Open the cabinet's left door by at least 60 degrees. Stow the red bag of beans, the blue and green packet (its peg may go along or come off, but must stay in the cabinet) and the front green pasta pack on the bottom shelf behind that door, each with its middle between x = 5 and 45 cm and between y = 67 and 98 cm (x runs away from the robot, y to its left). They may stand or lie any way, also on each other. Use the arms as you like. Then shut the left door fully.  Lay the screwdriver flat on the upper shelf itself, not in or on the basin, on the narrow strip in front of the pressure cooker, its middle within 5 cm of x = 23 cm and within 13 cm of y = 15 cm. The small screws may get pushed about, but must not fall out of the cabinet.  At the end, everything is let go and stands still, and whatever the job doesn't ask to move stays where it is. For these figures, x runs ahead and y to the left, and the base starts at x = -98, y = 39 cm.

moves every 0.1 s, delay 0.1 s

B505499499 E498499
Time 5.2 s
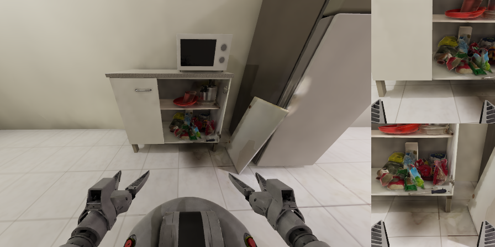C531 R568614328498539592600500503119e552561168 L440610327499535594600500501119e441557164 E500530

B510498500
B515497500
B518495500
B520494500
B521494500
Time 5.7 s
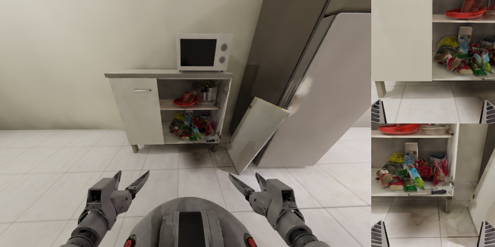C531 R567618327499539592600500502119e549564167 L439613327500535594600500500119e438560164 E500530

B521494500
B521494500
B521494500
B521494500
B521493500
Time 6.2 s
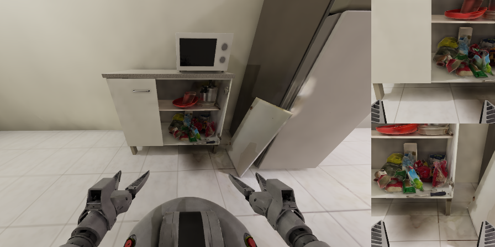C530 R568616328498539592600500502119e552562167 L441611327500535594600500500119e440558164 E500530

B521493500
B521493500
B521494501
B521494501
B521494500
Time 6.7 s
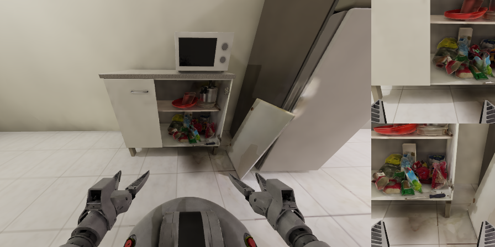C531 R568619325498539592600500502119e552565164 L441614325500535594600500500119e441562161 E500530

B521494500
B521493500
B521493500
B521493500
B521494500
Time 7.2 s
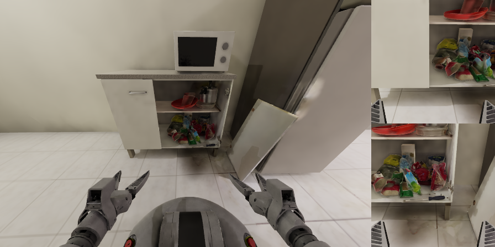C530 R569618329498539592600500502119e553564168 L442613329500535594600500500119e442560165 E500530

B521494500
B521494500
B521494500
B521493501
B521493501
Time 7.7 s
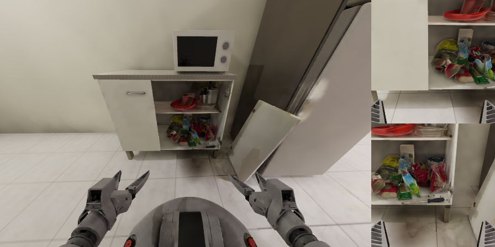C530 R569615327498539592600500503119e553561167 L441610326499535594600500501119e442557163 E500530

B521493500
B521494500
B520494500
B520494500
B520494500
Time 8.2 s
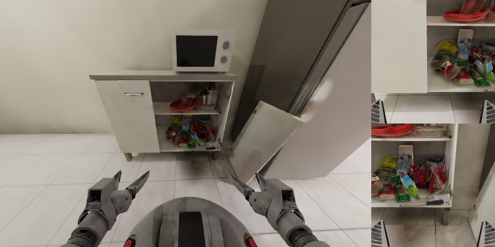C530 R568616327498539592600500503119e552562166 L440611326499535594600500501119e441558162 E500530

B521494500
B521493501
B521493501
B521493500
B521494500
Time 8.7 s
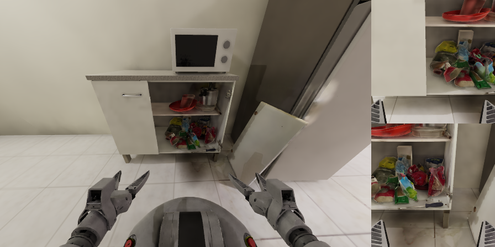C530 R568617328499539592600500502119e550563168 L440612329500535594600500500119e439559165 E500530

B521494500
B521494500
B521494501
B521493501
B521493501
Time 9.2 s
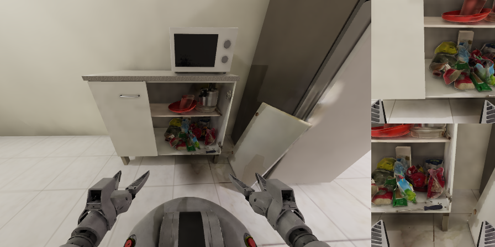C530 R571615325499539592600500501119e553561165 L443611326501535594600500499119e441558163 E500530

B521493500
B521494500
B521494500
B521494501
B521494501
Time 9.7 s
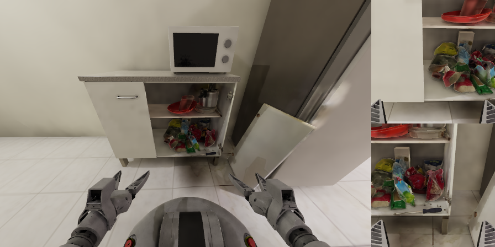C530 R568618333498539592600500502119e552564172 L440613333500535594600500500119e440560169 E500530

B521493500
B521493500
B521493500
B521494500
B521494500
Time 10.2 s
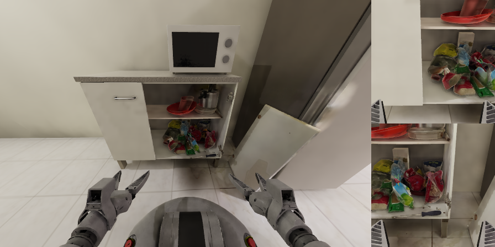C531 R569617327498539592600500503119e553563167 L441612327499535594600500501119e441560163 E500530

B521494501
B521494501
B521493500
B521493500
B521493501
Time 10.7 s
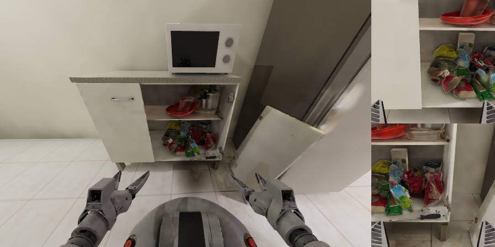C531 R568617328498539592600500503119e553564167 L441613327499535594600500501119e442560164 E500530

B521494501
B521494500
B521494500
B521494500
B521493500
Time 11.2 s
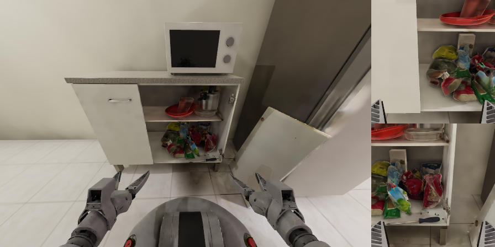C530 R573614329497539592600500504119e559560168 L445609327498535593600500502119e447556163 E500530

B521493501
B521493501
B521494500
B521494500
B521494500
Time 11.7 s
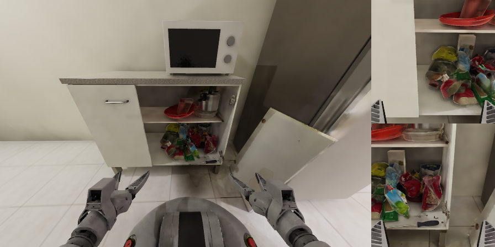C530 R571616328497539592600500503119e556562168 L443611326498535593600500502119e445558163 E500530

B521494500
B521494501
B521493501
B520493500
B520493500
